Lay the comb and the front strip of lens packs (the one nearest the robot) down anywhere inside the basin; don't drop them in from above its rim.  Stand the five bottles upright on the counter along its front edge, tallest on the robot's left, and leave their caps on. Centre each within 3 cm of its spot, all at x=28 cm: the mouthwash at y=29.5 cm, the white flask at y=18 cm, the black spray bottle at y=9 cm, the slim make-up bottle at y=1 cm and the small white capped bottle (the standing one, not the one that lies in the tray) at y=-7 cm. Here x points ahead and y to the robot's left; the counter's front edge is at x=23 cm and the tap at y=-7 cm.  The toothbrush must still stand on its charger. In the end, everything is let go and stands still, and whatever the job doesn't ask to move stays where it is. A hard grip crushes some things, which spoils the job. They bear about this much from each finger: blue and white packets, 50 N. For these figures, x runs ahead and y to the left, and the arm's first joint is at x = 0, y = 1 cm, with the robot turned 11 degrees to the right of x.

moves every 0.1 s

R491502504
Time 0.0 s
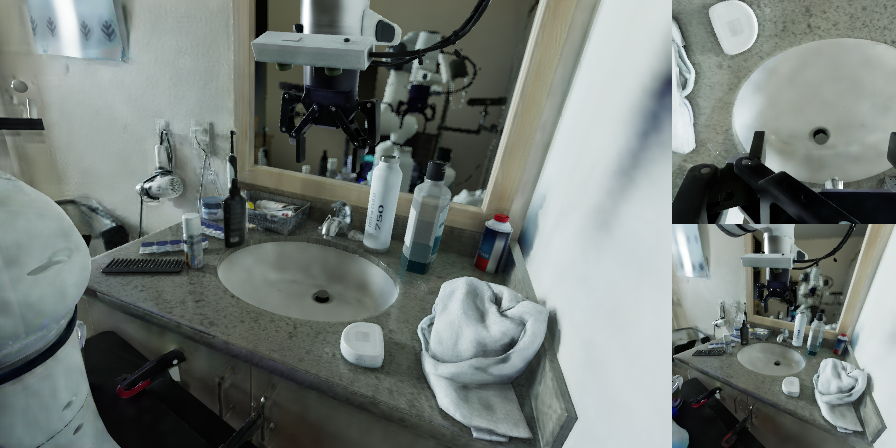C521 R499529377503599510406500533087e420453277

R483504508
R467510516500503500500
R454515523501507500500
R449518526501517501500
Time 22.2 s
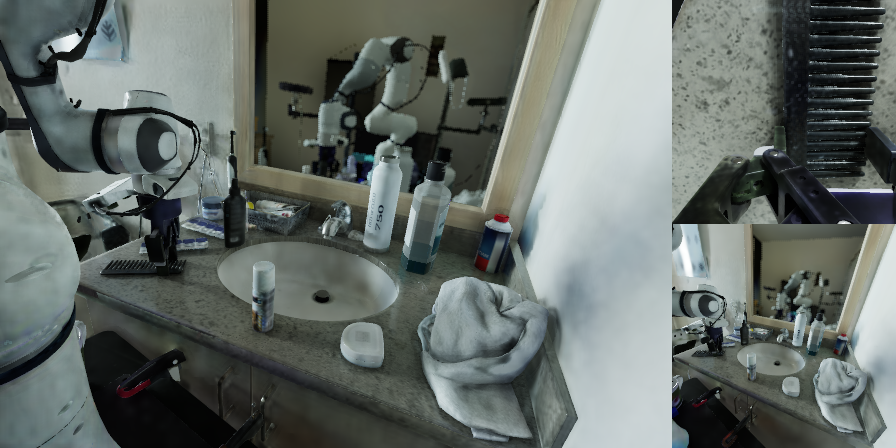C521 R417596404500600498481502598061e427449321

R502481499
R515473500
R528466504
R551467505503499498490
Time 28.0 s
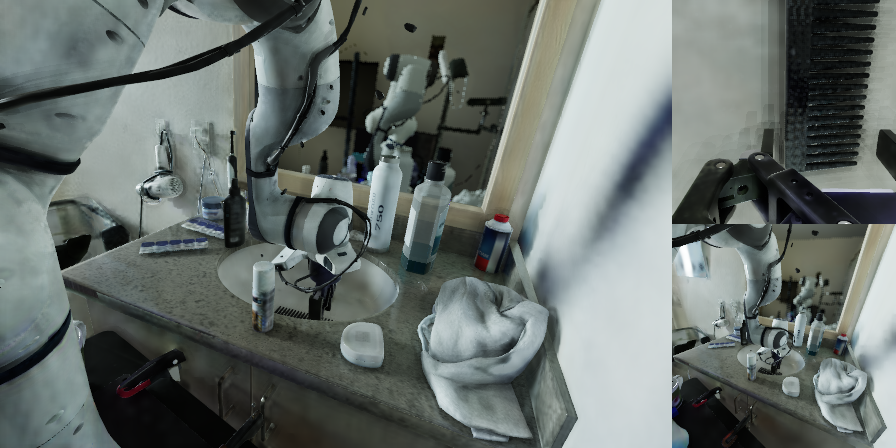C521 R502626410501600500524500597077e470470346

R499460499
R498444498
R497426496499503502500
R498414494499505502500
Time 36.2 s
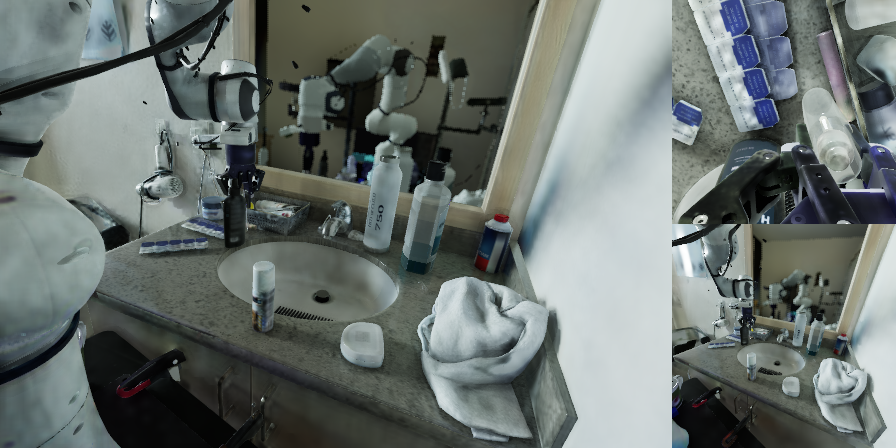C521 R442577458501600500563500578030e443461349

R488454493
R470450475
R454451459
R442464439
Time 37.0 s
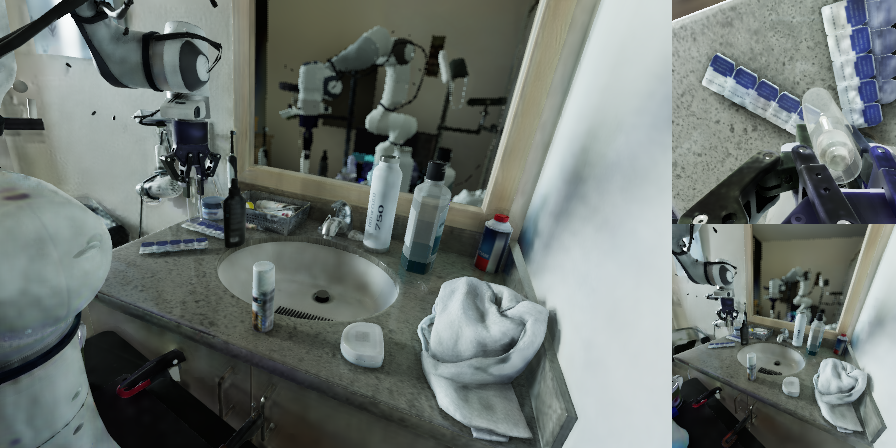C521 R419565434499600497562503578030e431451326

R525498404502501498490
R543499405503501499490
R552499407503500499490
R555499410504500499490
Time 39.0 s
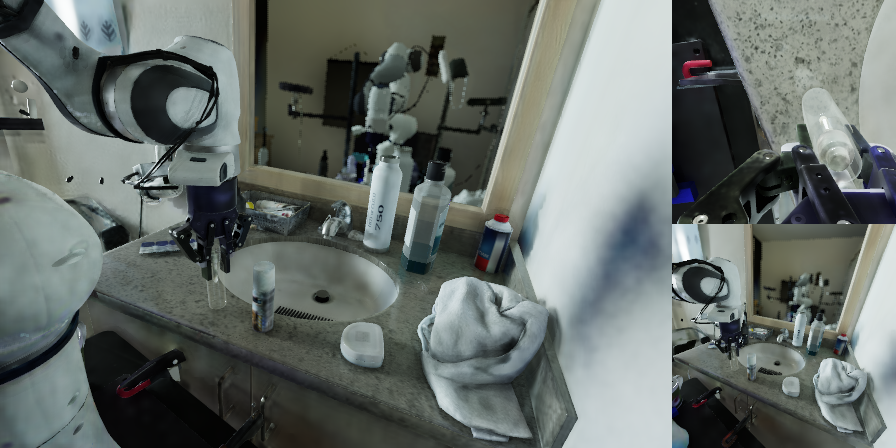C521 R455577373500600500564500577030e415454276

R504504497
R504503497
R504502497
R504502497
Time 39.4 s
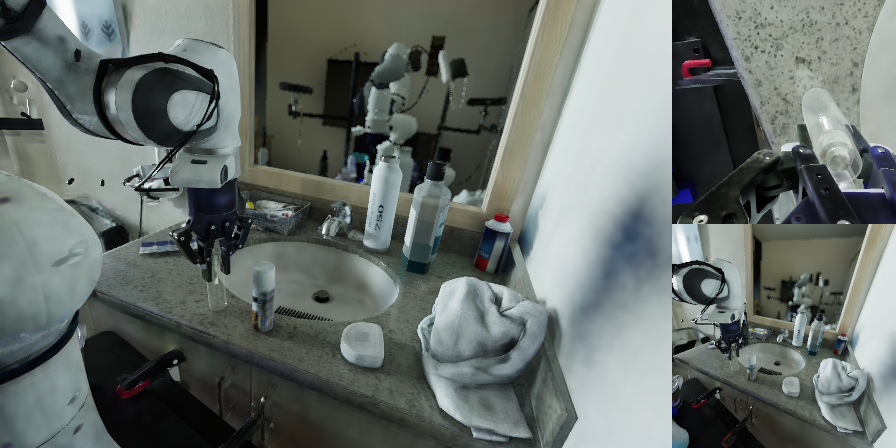C521 R455578373500600500563500577030e415454277

R504501497
R503501498
hold
hold
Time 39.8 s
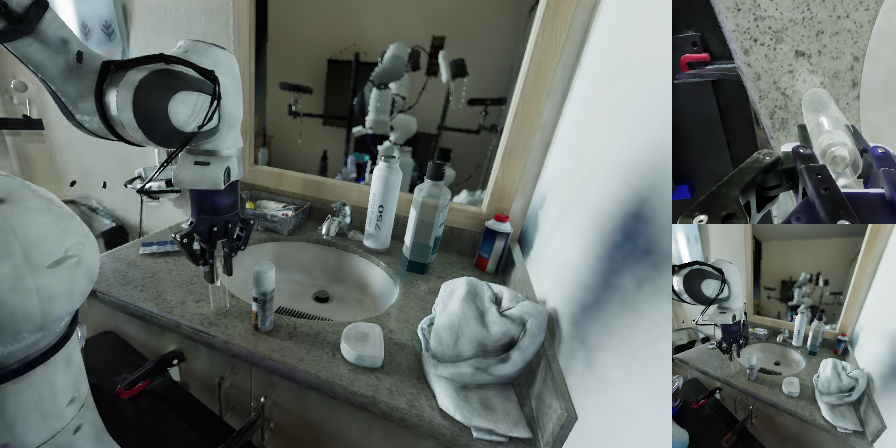C521 R456578372500600499563500578030e415454277

hold
hold
hold
R499500500501501501532
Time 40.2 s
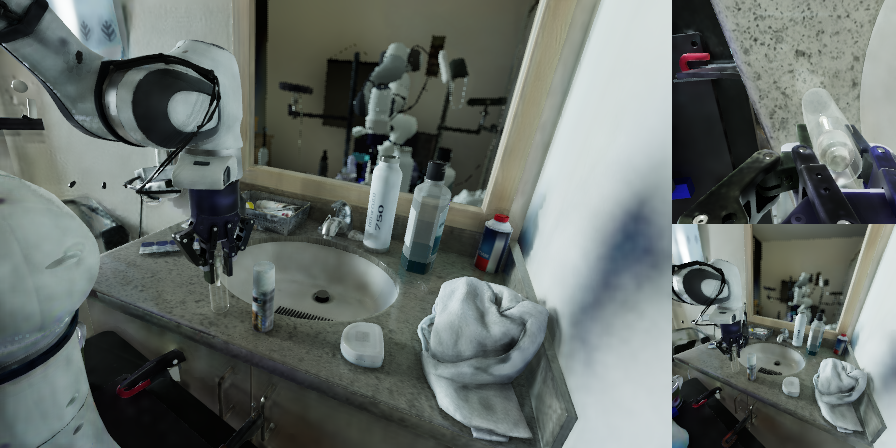C521 R456578372501600499563500578030e414454277

R499499500501501501532
R499489500501501501532
R499478500500500501524
R498458502500500500515
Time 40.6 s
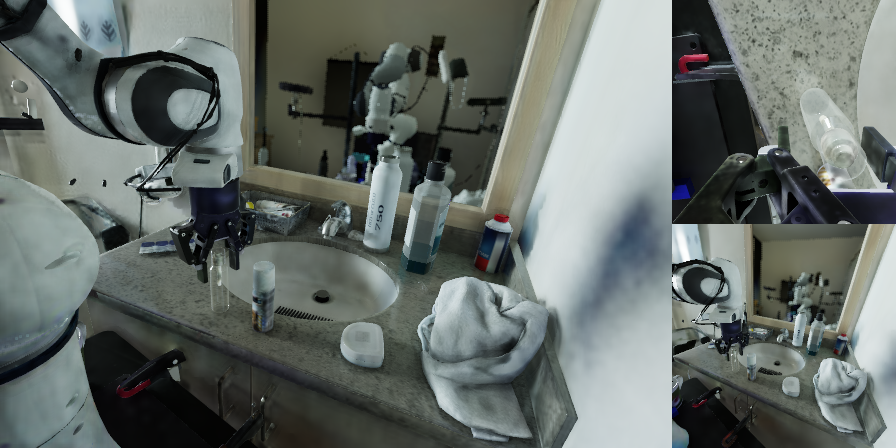C521 R456576373501600500563500578059e414455276

R497440503500500501505
R495432518500498500500
R492431531500496500500
R487443552499491501500
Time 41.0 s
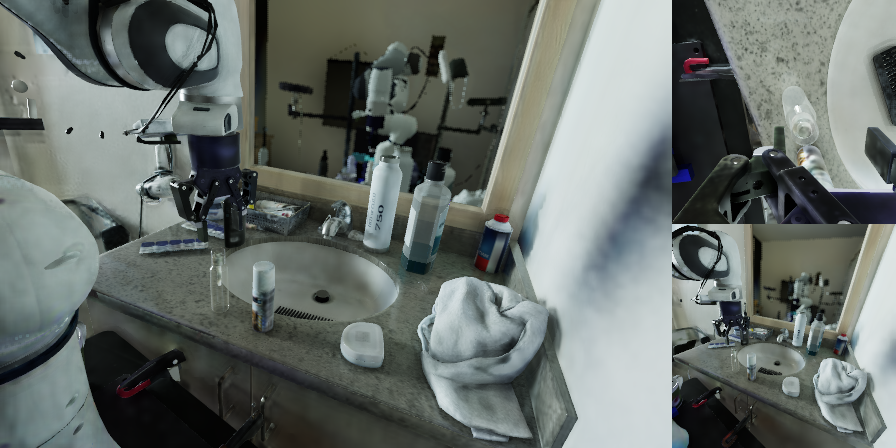C521 R456558379502600503561497579062e411457272

R482455568497486502500
R479467581496482503500
R479476589494481504500
R482485592493481504494
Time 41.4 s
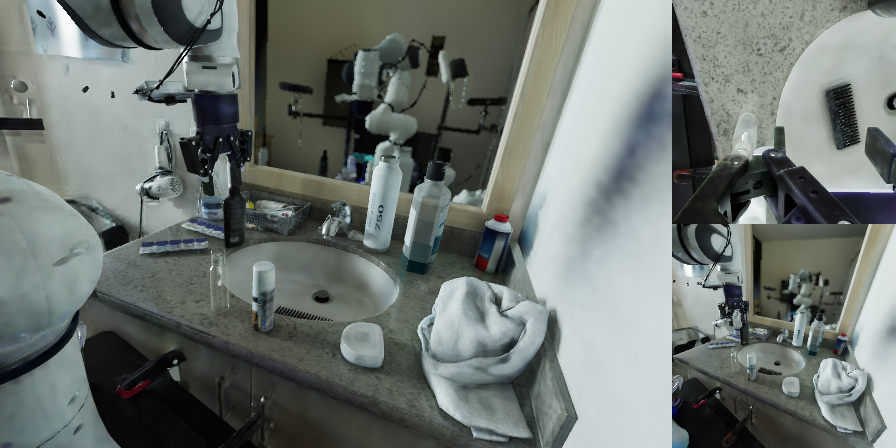C521 R450547401503600505547494588061e417452285

R485490593493482503494
R488496585494486502495
R490499577494491501500
R492500564495495501500
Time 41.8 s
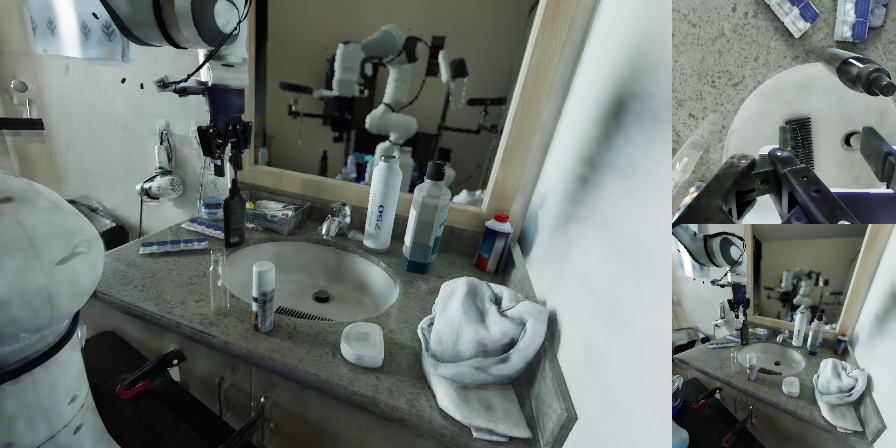C521 R445545425500600504534497594055e426448307

R493499554495498500500
R495498540496500500500
R496497529496501499500
R498496517496501499500
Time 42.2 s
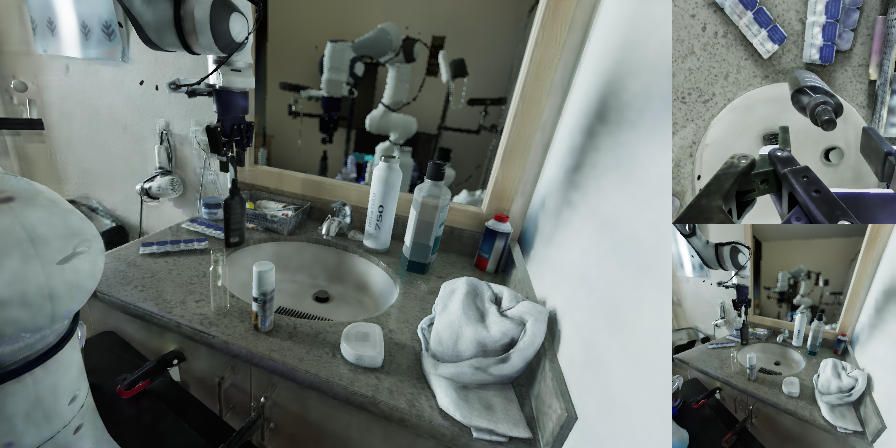C521 R443546437498600503531498595055e431449319

R500495508496502498500
R500495503496502498500
R501495500497502498500
R500495499497502498500
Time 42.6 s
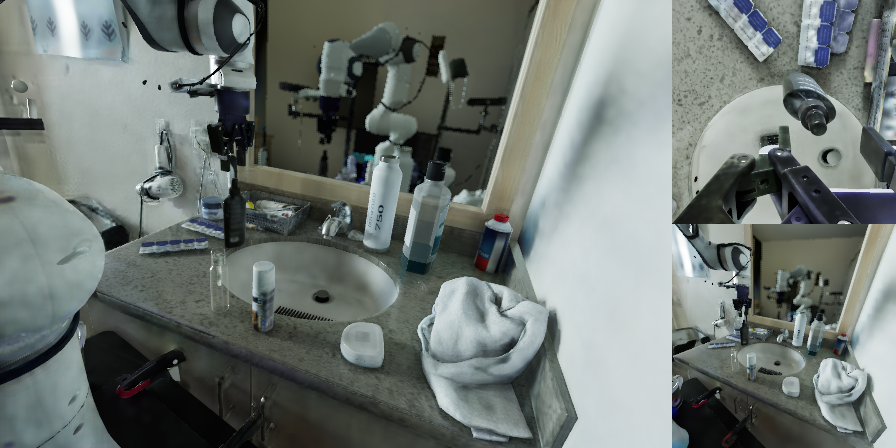C521 R443546438498600502532498595055e432449321

R500495499497502498500
R500496500497501498500
R501498501
hold
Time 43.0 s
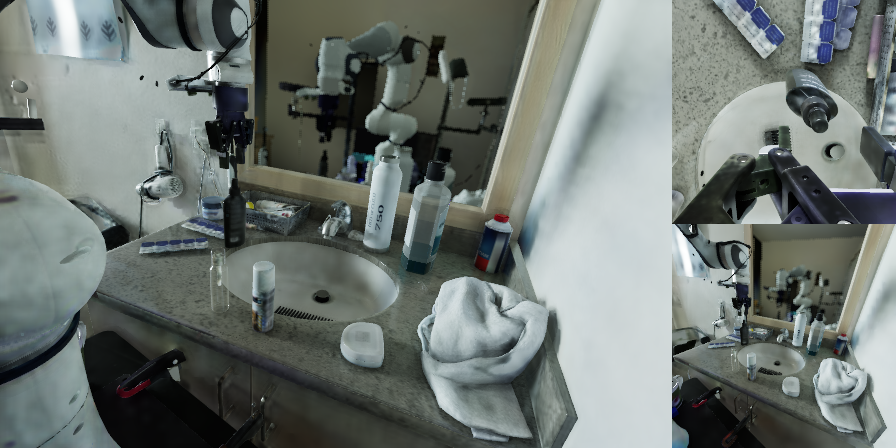C521 R443545438500600500533500595055e432449322

R502501500
hold
hold
hold
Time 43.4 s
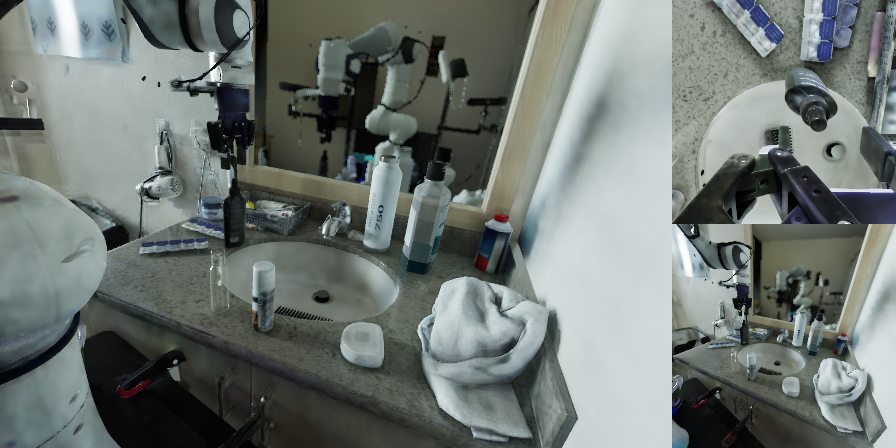C521 R443546438500600499533501594055e433449323

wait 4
R501510499
R502520499
R502531499
R501539500
R501538501
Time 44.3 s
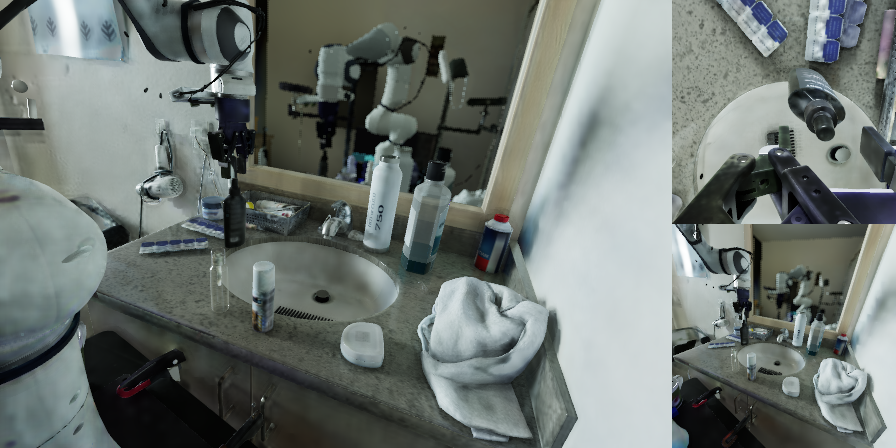C521 R443552438500600498532502595055e434450324

R500533501
R500524501
R500518501
R500513501503501500500
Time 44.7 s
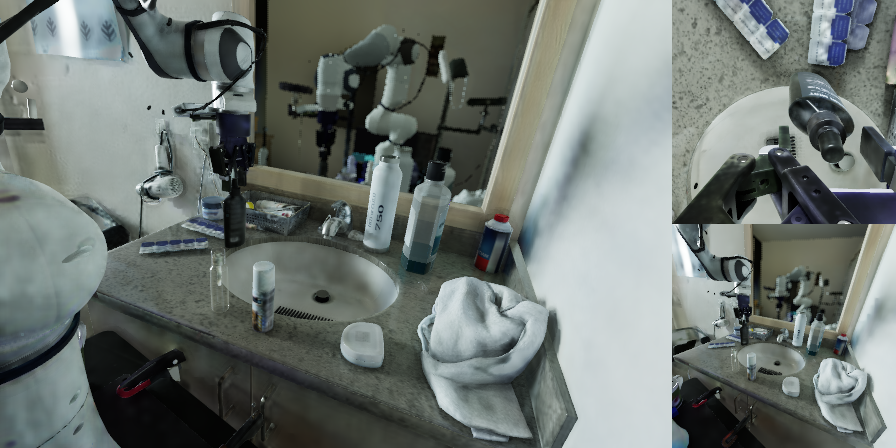C521 R443559438500600497532503595055e435451327

R500511501503501500500
R500508501503501500460
R499506501503501500460
R499505501503501500460
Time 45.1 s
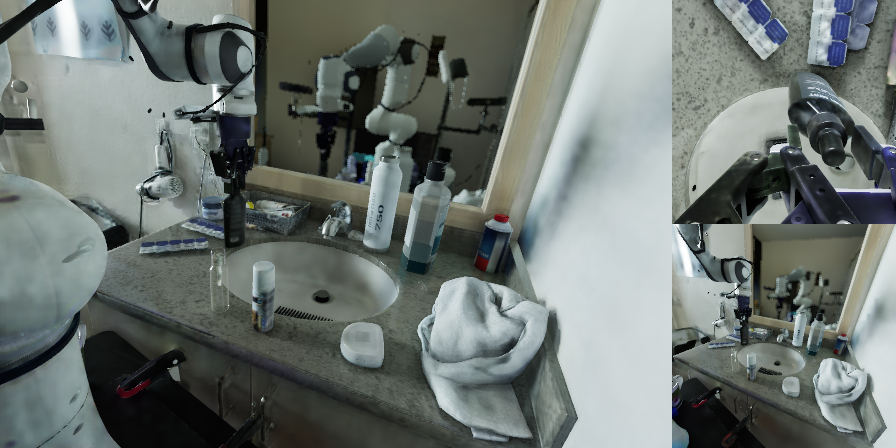C521 R444560438500600498532502595038e435451327

R499505501503501500460
R499505501502501500466
R499505499502501500472
R499505498501500500472
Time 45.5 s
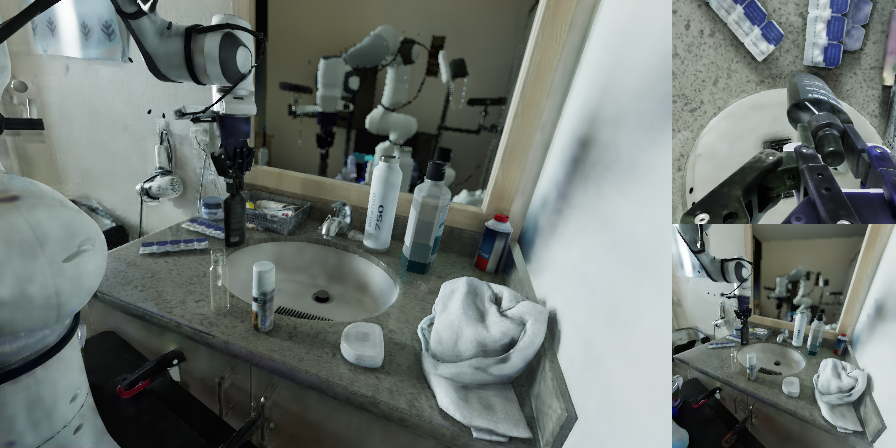C521 R443560438500600499533501595028e435451327

R499505498501500500472
R499505498
R499505498
R499505498
R499505498
R499495498
R499485498
R498475490
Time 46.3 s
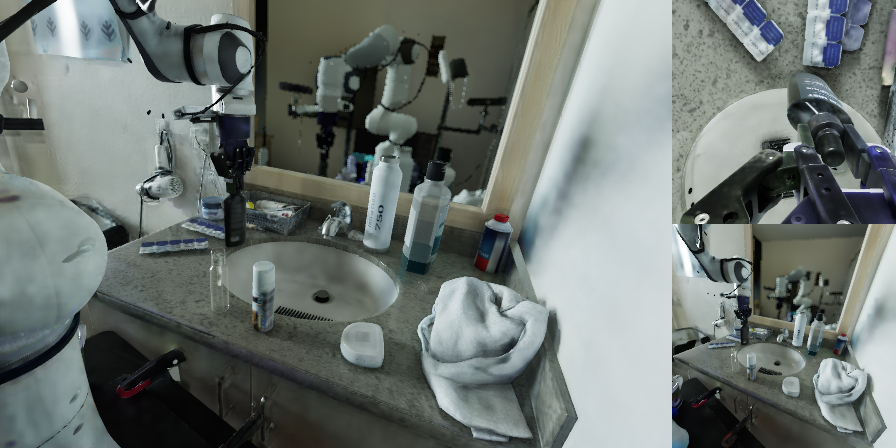C521 R443559438500600500533500595028e434450326

R497466483
R494466461
R490469441
R487478420
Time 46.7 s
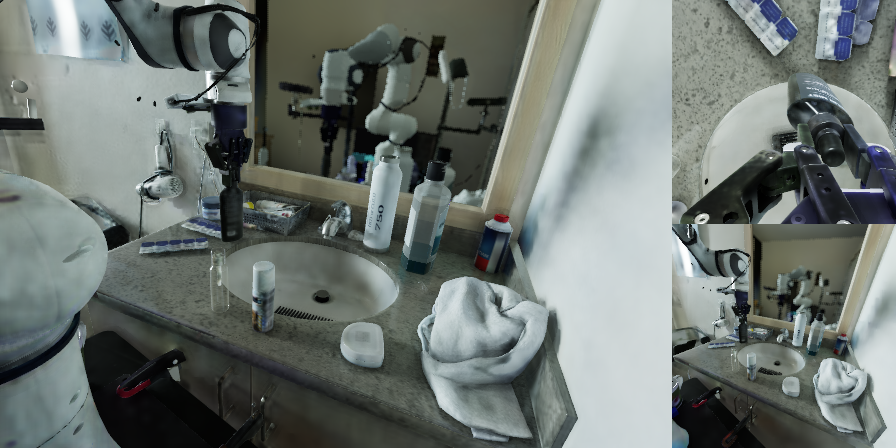C521 R443553431500600500534500594028e431449317

R486484406
R486488401
R486490400
R487491408
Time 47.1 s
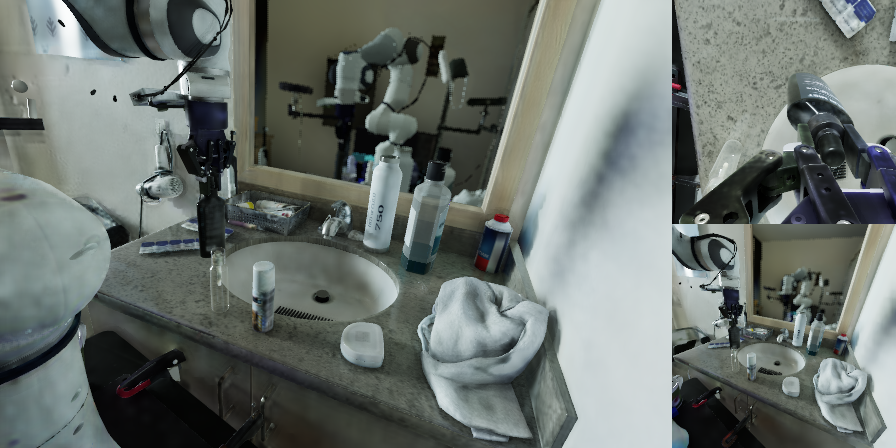C521 R440552406500600498534502594028e422449294

R488492417
R489495430
R490497440
R491501453
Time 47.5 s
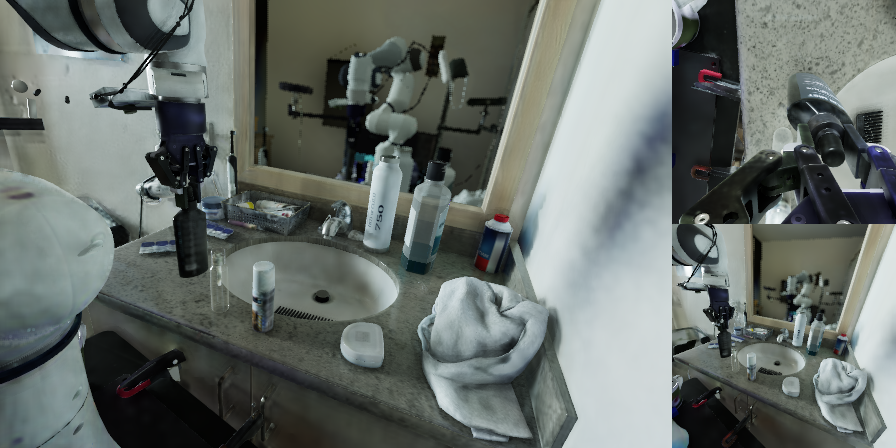C521 R438552387501600499534501594028e416455273

R492505461
R494508472
R495511479
R495510487
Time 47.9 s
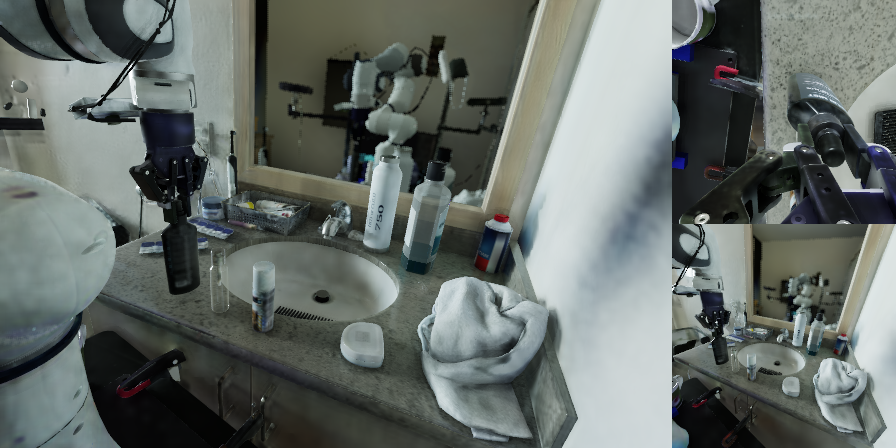C521 R437556379501600499534501594028e414460265

R496509494
R497507499
R497506501
R497505501
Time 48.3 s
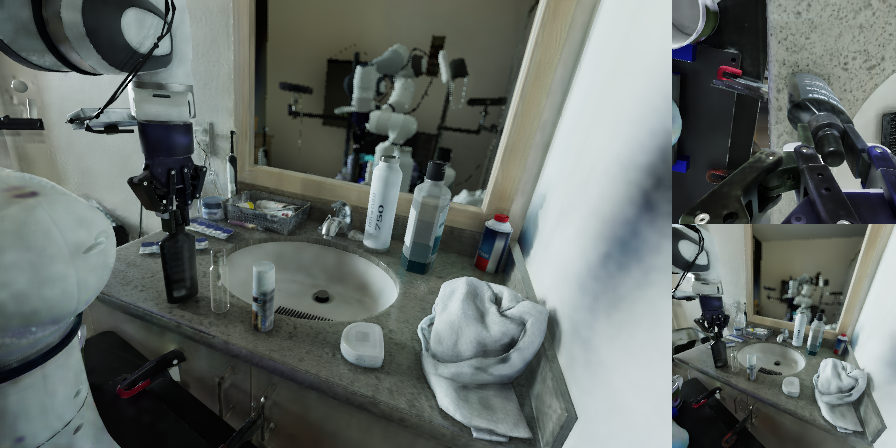C521 R437559377501600499534501594028e414460264

R497504502
R496502502
R496500502
R496500502
R496500502
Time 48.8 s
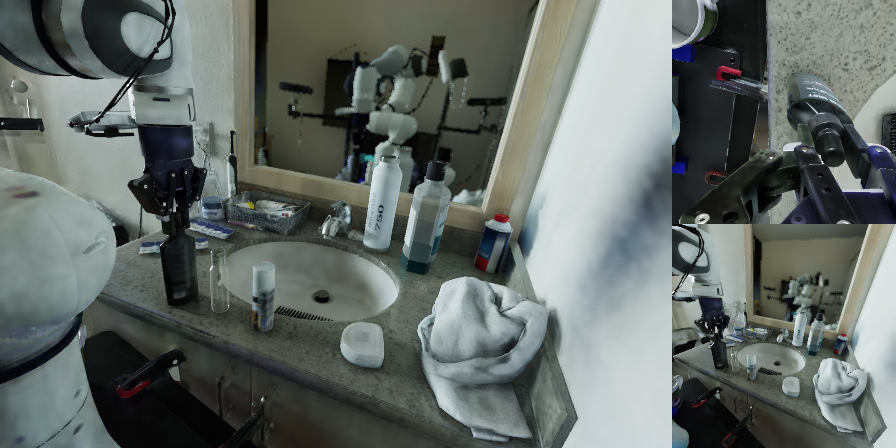C521 R437560377501600499534500594028e414460264

R496500502
R497500502
hold
hold
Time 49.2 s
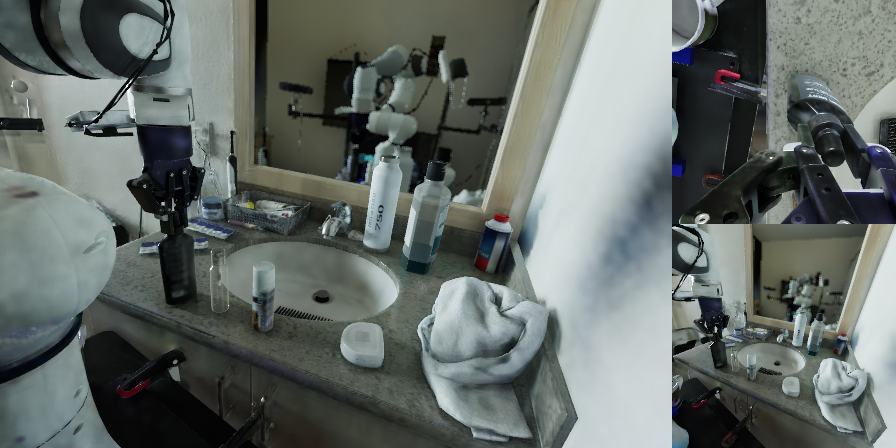C521 R436560378500600500532500595028e414460264

hold
hold
R501500499500501500528
R501500499500501500528
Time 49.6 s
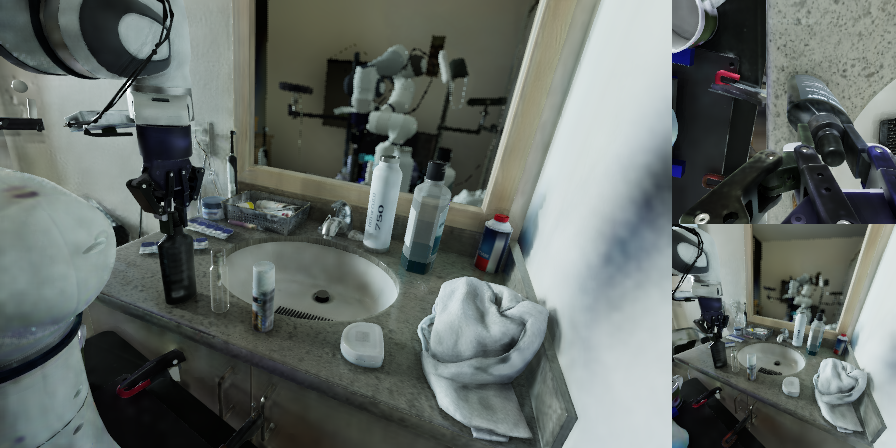C521 R436560378500600500533500595031e414461264

R501490499500500500528
R502480499500500499521
R501465502499500499512
R499452505
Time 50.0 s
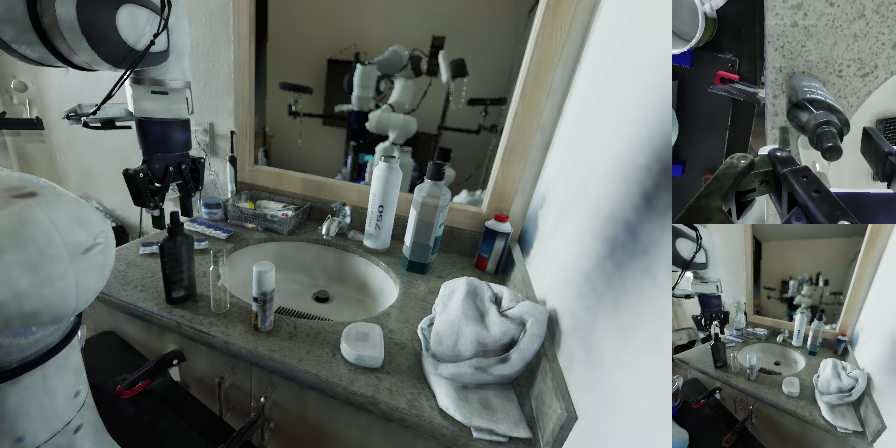C521 R436556379500600501533499595056e413461263

R496454516499497499500
R494462526498494499500
R489482542497486499500
R484499555496480499500
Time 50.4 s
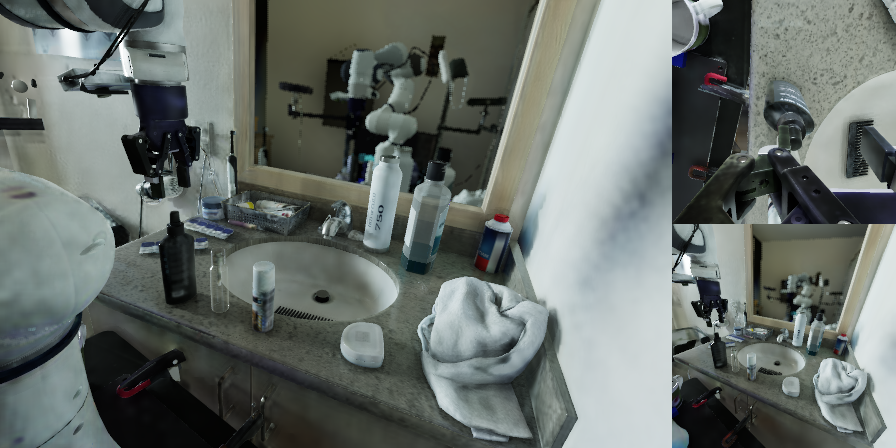C521 R433546386501600504525496597056e414459267

R481520568495474500500
R479535576495470500500
R479548576495468500506
R479556575495467500506
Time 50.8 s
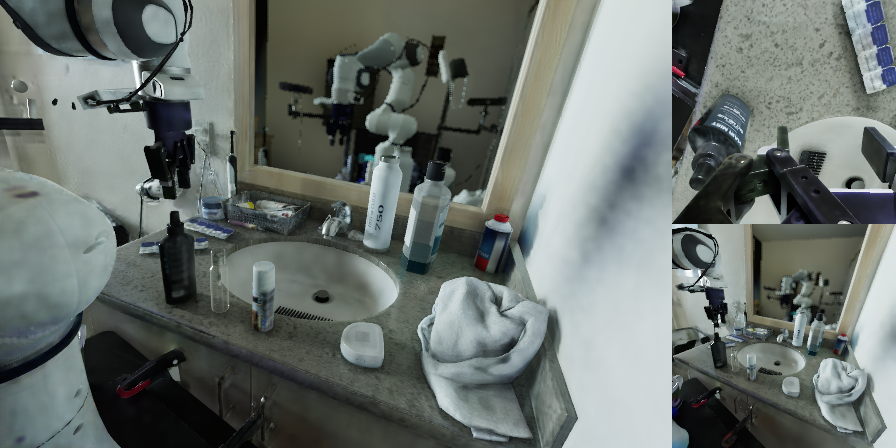C521 R426554405500600504495496600060e420450288

R480558569495468500506
R480557565496470500500
R483554555497478500500
R486552546498484500500
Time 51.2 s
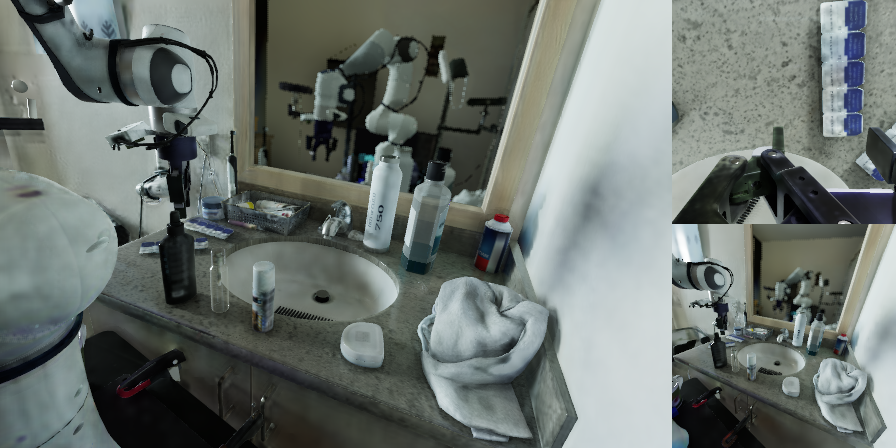C521 R420571420499600501469499595063e427448314

R491546534498491499500
R495540525498494499500
R497530517499497499500
R499522513
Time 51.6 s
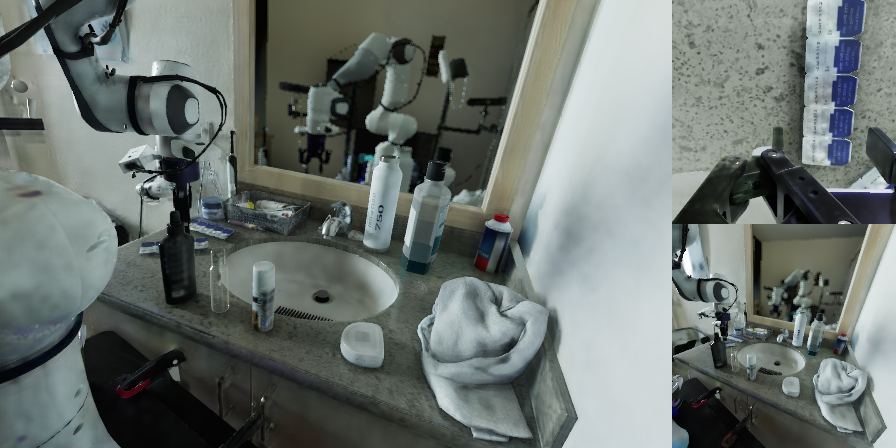C521 R417584425498600500462500593063e431451328

R501512510
R502505509
R503500508500501497500
R503499508500501497500
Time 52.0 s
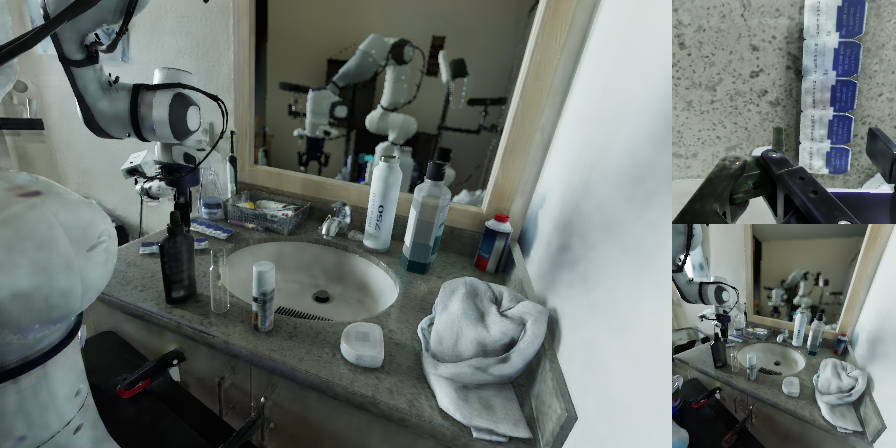C521 R417586426498600500462499592063e432452331

R503499507500501497500
R503500506
R502500505
R501501503
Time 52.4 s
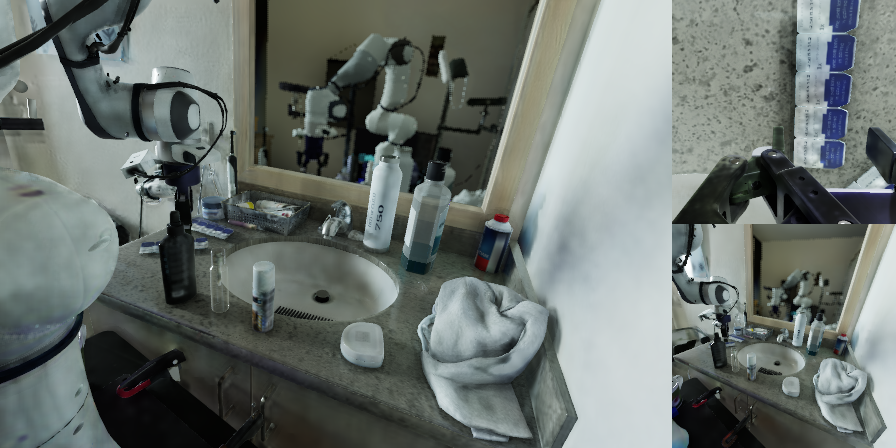C521 R417586428500600500463499593063e432452331

hold
hold
R501500498
R501499498
